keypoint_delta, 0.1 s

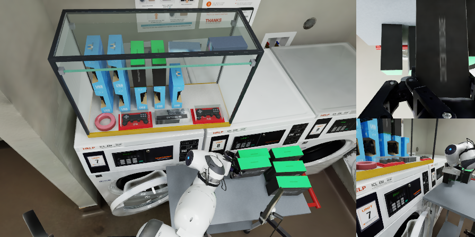R 397 1053 467, 85 51 14, -14 -3 99, 60. Camera 1028, 5 81 58, 100 -7 0

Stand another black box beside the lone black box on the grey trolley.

R528529495492499523507504447
